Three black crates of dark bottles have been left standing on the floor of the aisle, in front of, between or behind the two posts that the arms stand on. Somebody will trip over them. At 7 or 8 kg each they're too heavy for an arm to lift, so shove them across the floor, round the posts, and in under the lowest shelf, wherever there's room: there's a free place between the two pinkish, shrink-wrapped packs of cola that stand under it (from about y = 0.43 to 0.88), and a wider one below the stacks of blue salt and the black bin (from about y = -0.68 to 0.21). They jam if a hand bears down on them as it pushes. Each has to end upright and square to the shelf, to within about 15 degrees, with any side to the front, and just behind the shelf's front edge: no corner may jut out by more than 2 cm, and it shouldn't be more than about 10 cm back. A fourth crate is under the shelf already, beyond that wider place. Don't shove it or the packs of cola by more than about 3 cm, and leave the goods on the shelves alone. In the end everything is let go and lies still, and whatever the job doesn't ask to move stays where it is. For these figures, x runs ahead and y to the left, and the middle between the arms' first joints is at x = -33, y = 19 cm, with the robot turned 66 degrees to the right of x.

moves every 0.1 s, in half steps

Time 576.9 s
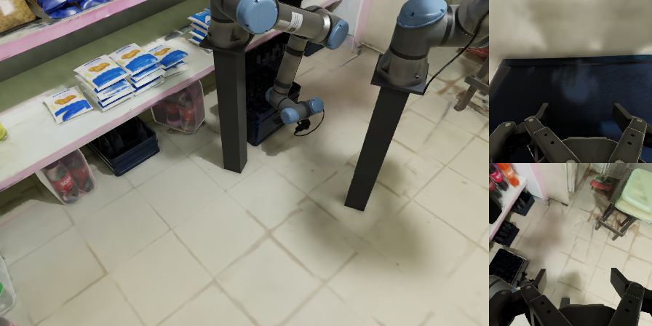C549 R671591593517590540593499463088 L537843625452571552426500432088

L520518489
L514524502
L513530508
L507522505
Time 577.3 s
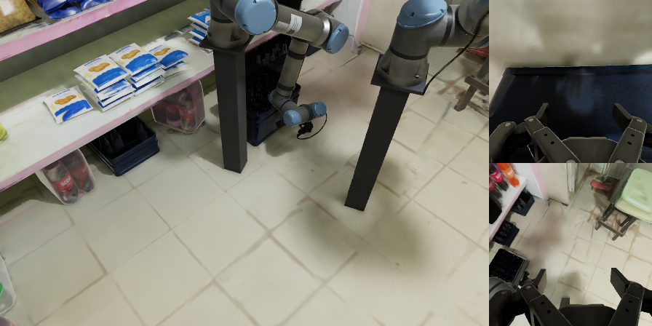C549 R671591593517590540593499463088 L540846625452571552426501432088

L499508506
L491496509
L486492512
L486490512
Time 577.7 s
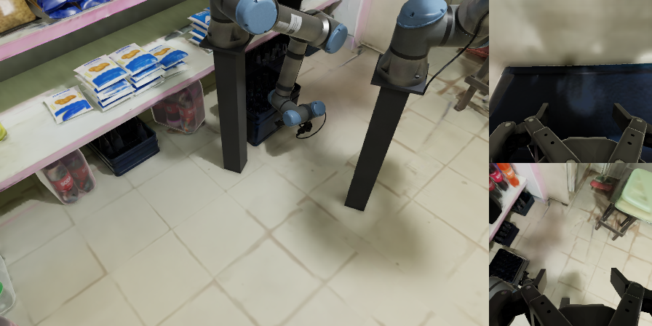C549 R671591593517590540593499463088 L539847627452571552426500432088

L486490512
L486490512
L488490514
L500500500
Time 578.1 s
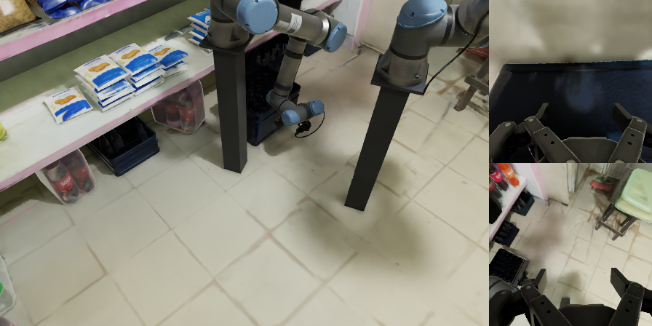C549 R671591593517590540593499463088 L537845627453571552426500432088

L500500500
L508504489
L504502501
hold
